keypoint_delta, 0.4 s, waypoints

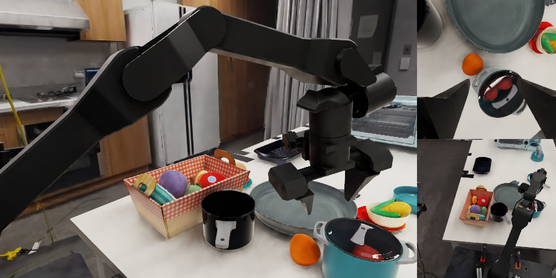R 201 238 418, 16 96 22, 96 -20 17, 73. Camera 367, -1 27 96, 100 3 0

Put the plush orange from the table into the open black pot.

R478501531509503432481505517
